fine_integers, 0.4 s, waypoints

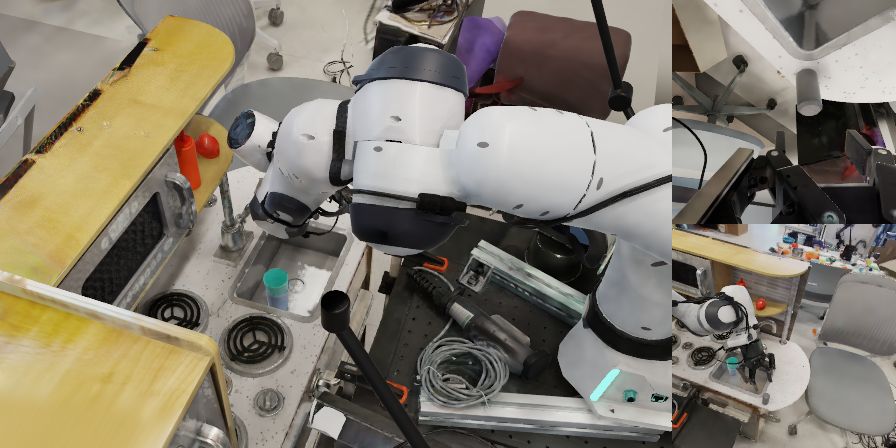R 499 -270 104, -36 -52 -77, 82 -57 -1, 56. Camera 174 659 1043, 25 -65 -72, -93 -36 0
49859,-27007,10352,23915,12567,-8566,5622

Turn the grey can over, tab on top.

48489,-28917,2800,23065,11972,-9952,5643
